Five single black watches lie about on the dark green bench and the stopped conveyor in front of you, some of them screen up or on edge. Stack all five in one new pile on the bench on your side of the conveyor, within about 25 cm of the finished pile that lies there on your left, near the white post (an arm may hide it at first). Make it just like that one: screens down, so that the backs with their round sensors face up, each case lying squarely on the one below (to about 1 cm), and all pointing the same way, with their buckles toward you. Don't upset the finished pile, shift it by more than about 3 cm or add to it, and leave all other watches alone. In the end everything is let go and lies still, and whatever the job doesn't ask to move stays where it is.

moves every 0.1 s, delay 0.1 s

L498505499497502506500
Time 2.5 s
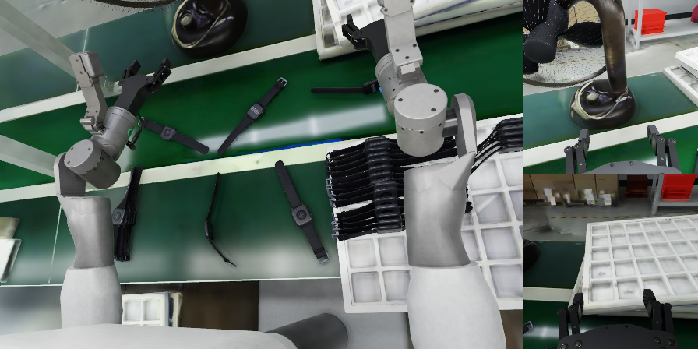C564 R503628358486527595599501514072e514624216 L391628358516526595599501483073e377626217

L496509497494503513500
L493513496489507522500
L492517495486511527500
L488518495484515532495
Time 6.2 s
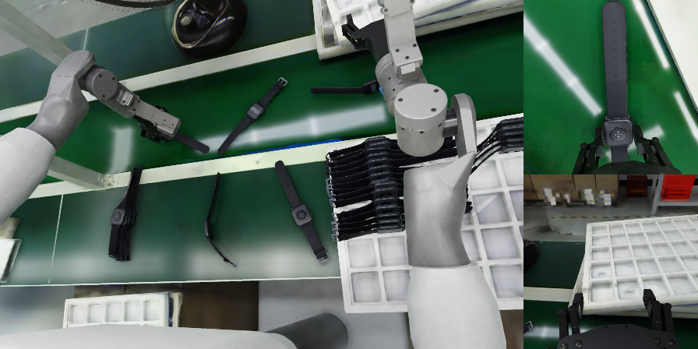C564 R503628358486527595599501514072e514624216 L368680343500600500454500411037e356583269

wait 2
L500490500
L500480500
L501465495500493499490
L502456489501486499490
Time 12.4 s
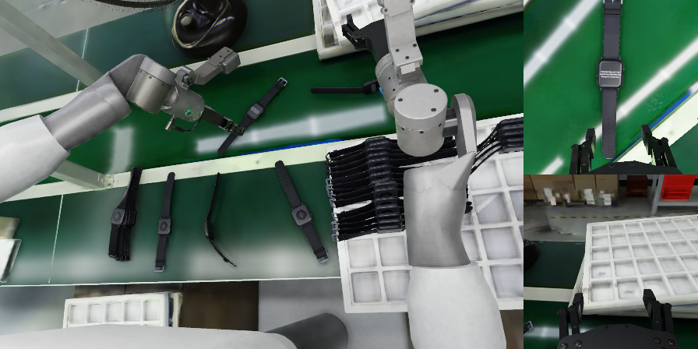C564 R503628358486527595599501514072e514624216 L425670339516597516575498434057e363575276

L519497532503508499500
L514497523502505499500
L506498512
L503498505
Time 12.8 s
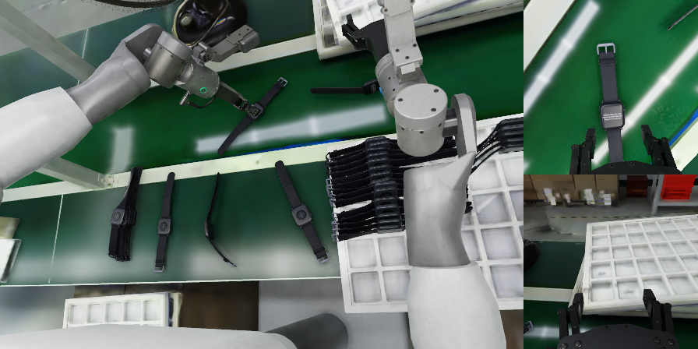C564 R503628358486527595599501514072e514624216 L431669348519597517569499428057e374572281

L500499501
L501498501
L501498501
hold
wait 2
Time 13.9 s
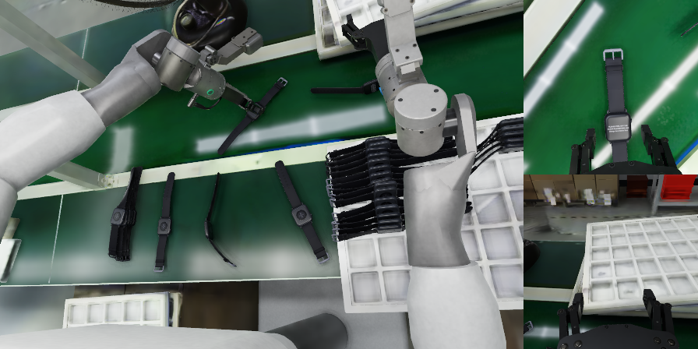C564 R503628358486527595599501514072e514624216 L431677350519596519571500430057e378575281

L499514497
L500507498499500500468
L500504498499500500468
L499502499500500500479
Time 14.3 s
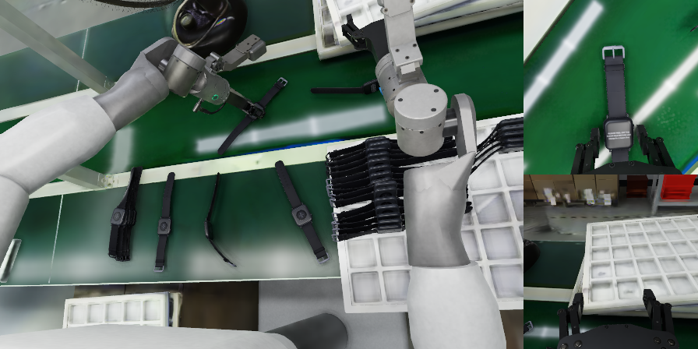C564 R503628358486527595599501514072e514624216 L431680350519596519571500430037e380577280

L499502499500500501489
L499502499500500501489
L499501499500500500489
hold
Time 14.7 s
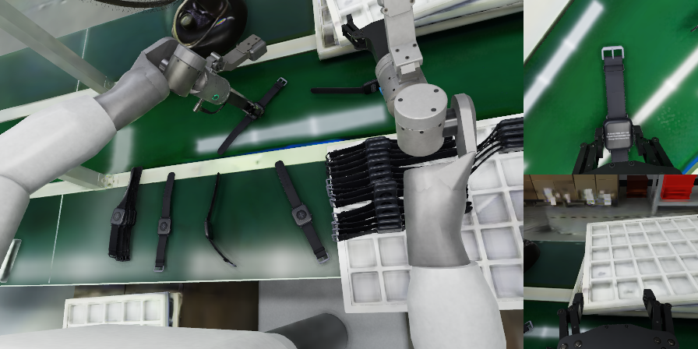C564 R503628358486527595599501514072e514624216 L431680350518596519571500430037e380577280

L499501499
hold
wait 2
L500492499
L500483499
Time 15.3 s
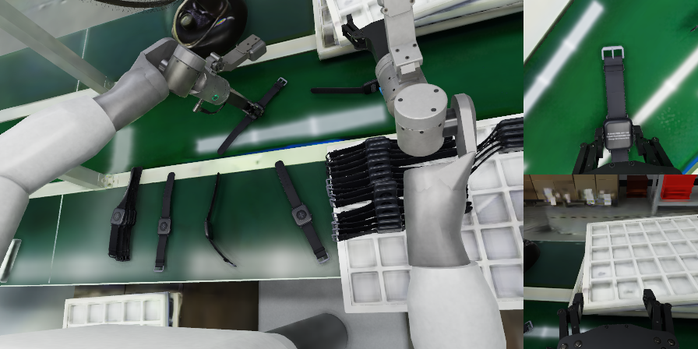C564 R503628358486527595599501514072e514624216 L430679349518597518571500430037e379575281

L507468497500506500490
L514459495501513499490
L523468487501524499490
L527480480500532500490
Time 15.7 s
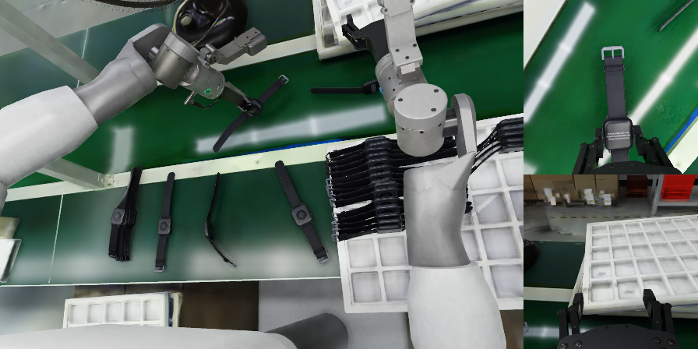C564 R503628358486527595599501514072e514624216 L436668344522597513552499414037e377568282

L530491475500535500490
L529496476501535500490
L524507478500530500490
L521514483500524500490
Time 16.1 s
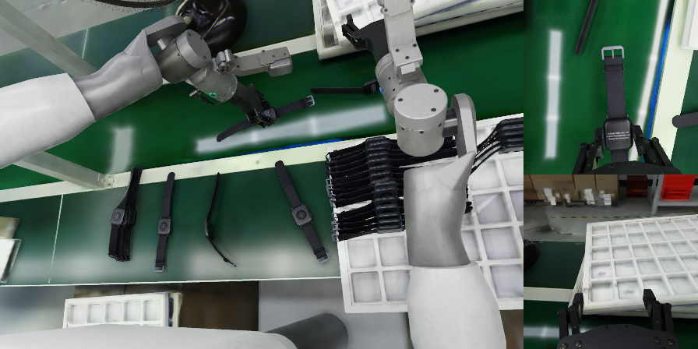C564 R503628358486527595599501514072e514624216 L447668335526596502512499401037e381564283

L510519492501513501490
L504521496500504501490e507519498
L501518500e503519497
L504514498
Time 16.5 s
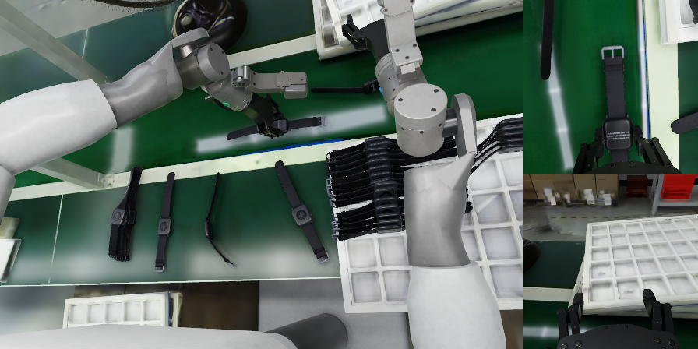C564 R503628358486527595599501514072e514624216 L449676333525597500501500400037e386568283

L503509500
L502505501
L502502501500500499522
L501500500500501499522
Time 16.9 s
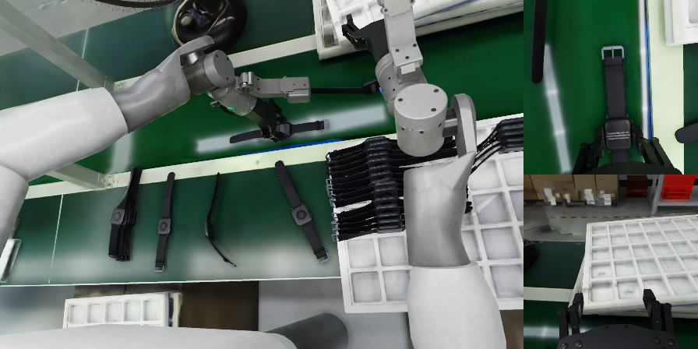C564 R503628358486527595599501514072e514624216 L449679333526597500501499400048e387571283

L501499500500501500516
hold
L501498501
L501498501
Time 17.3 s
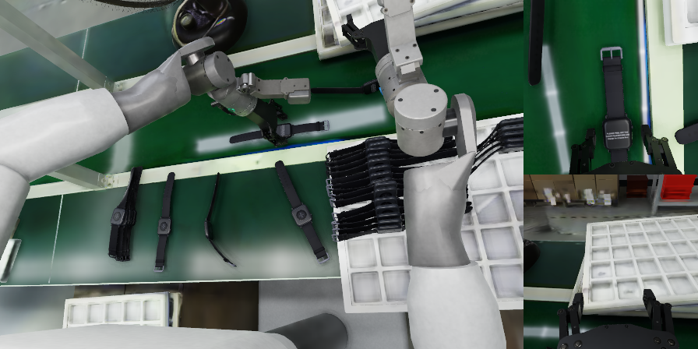C564 R503628358486527595599501514072e514624216 L449679333525597499500499400057e388572283

L501498501
L501498501
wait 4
L500489499
L500478498
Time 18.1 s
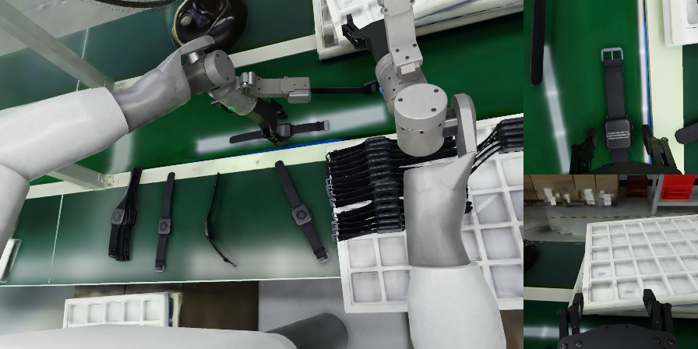C564 R503628358486527595599501514072e514624216 L449676332525597499500499400057e387568283

L504474480501514502500
L507476461501527505500
L510487441502536508500
L509495435504541509500e503482502
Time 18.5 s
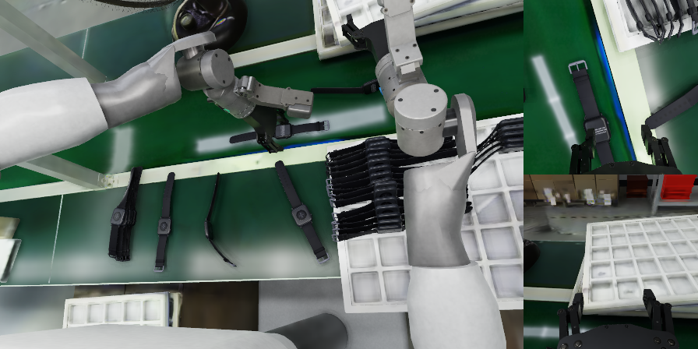C564 R503628358486527595599501514072e514624216 L451669319517598495469501405057e385561284

L511500429504544508500e507488501
L514499429504543506500
L511499437505537506500
L508500446505532505500
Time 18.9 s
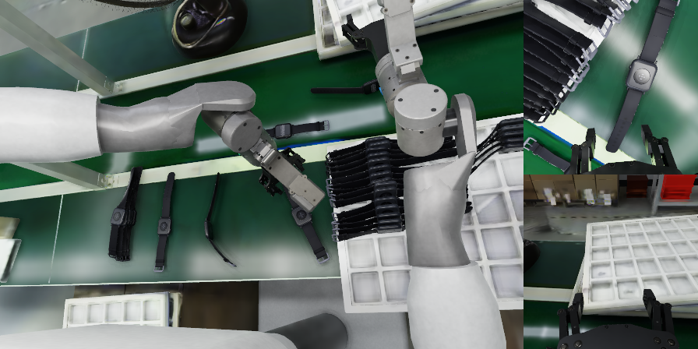C564 R503628358486527595599501514072e514624216 L456669292503600496421500439057e389555284

L505500463504523503500e507504500
L504500473502516502500e500511500
L504501483500507500500
L503500492
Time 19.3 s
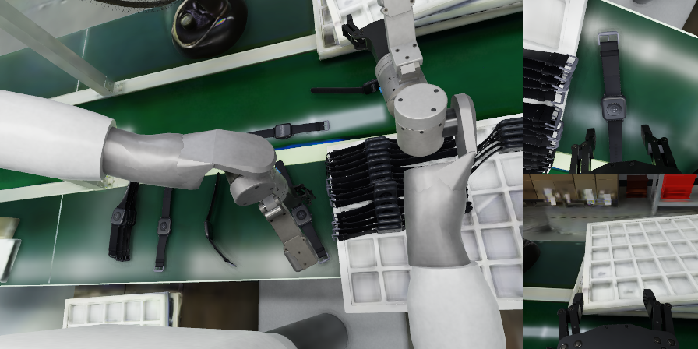C564 R503628358486527595599501514072e514624216 L457669281499600500408499461057e393555284

hold
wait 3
L502510501500499499500
L503521501500498499500
L501526500
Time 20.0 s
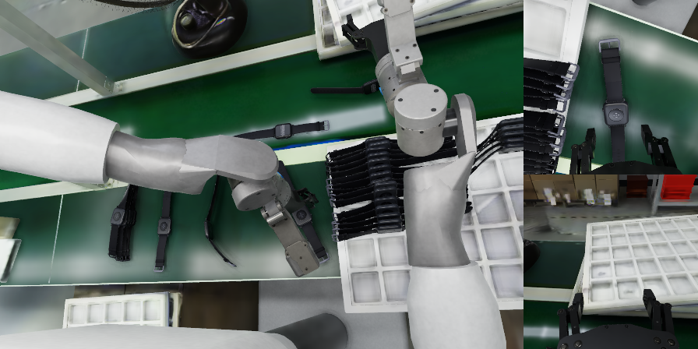C564 R503628358486527595599501514072e514624216 L458674281501600500408501460057e393559284

L500525499499498501500e498531497
L500519500e494528497
L500513497
L500505498499500499468
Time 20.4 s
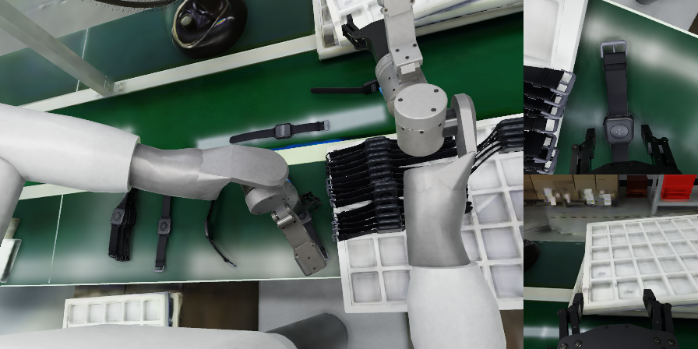C564 R503628358486527595599501514072e514624216 L458680281500600500409500458057e393566284

L500501499500500500468
L499500500500500500479e495507499
L499501499500500500489e495507499
L500501498499499500489
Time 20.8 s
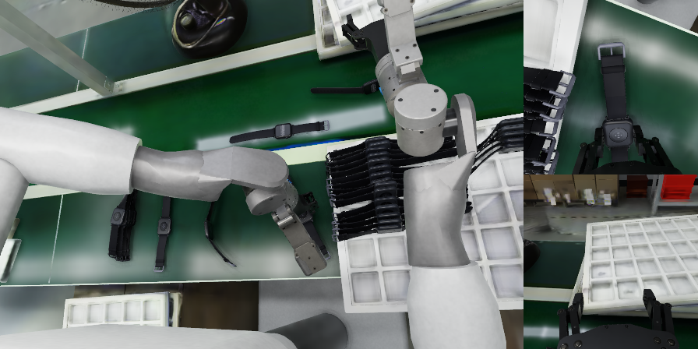C564 R503628358486527595599501514072e514624216 L458680282500600500409500458037e392568283

L500500498499500500489
hold
hold
hold
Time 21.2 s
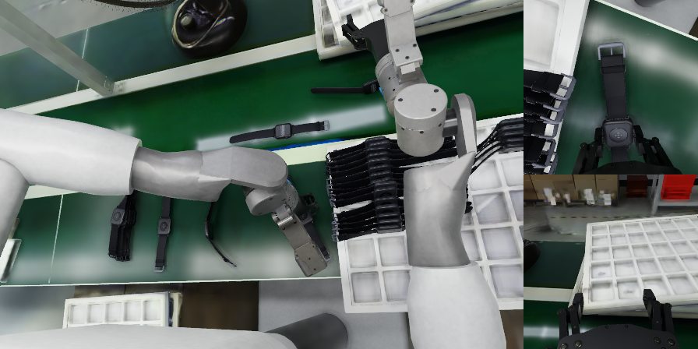C564 R503628358486527595599501514072e514624216 L458680281500600500409500459037e392568283

hold
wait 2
R493505497496495499500 L500489500
R486511494492489498500 L500478500
R477516490486482496500 L484471501501503500490
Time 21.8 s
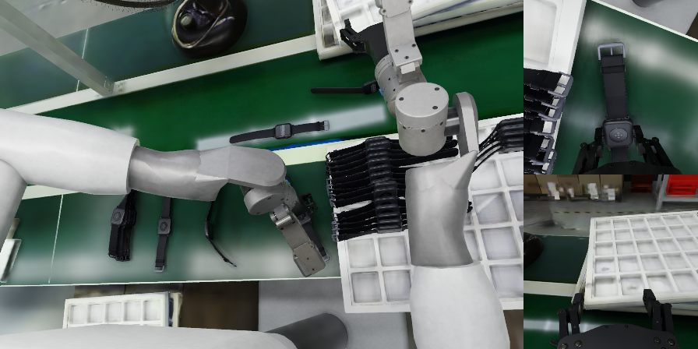C564 R499631357479533592598501521072e519622218 L458677281500600499409499458037e388566283

R471521486482477494500 L466470501501506500490e460478500
R466524484481472490495 L446479500500509500490e445479495
R463528483480469487495 L438488498500510499490
R463529484481469483494 L431494498500510500490
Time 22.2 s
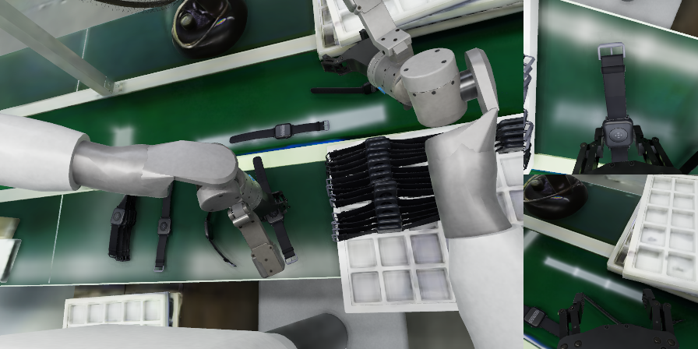C564 R484642349453560564582503557068e531615230 L439669281501600500405500470037e372557281

R464528484482469481500 L430496497500510501490
R464528484485469479495 L430497498500510501490
R465528486487469477500 L430497497500510500490e437492461
R463528485490468476500 L430497497500510500490e435500450
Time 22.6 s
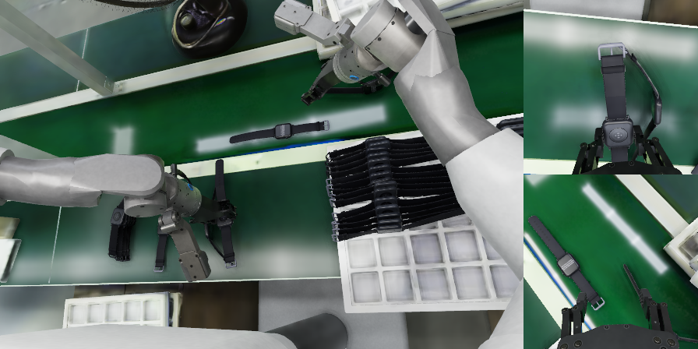C564 R467657339456588520544501590062e533600256 L407667280500600501401500488037e347550268

R461526486492467475500 L431498494499509500490
R466523487495472478500 L441497496499508500490
R470519490498476480500 L448497498500506500490e463505448
R480515493499483486495e466479523 L463498500501504500490e471513456
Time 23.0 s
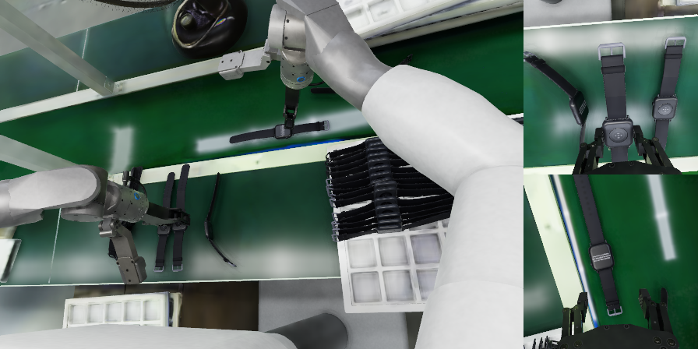C564 R455666334478598502510500599062e521590271 L386666279499600500400499501037e331549253

R484510495500488490495e475482516 L476499498500502499490
R498504501501494494500 L490499499
R498501500 L497499501
hold
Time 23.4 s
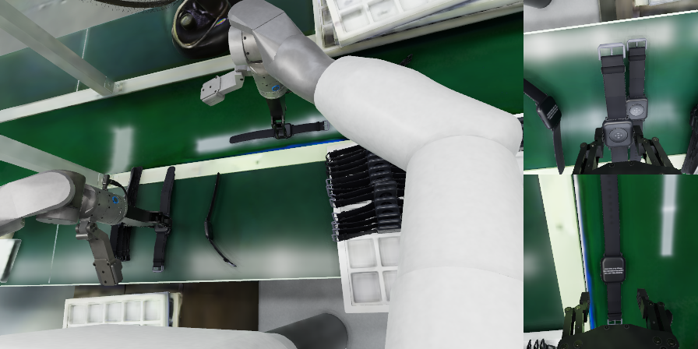C564 R451669333486599500500500600058e513586276 L380666278500600500400500502037e325552243

hold
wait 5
R499506500 L494505500
R498512501 L488510500
R497520499500501500500 L482517499
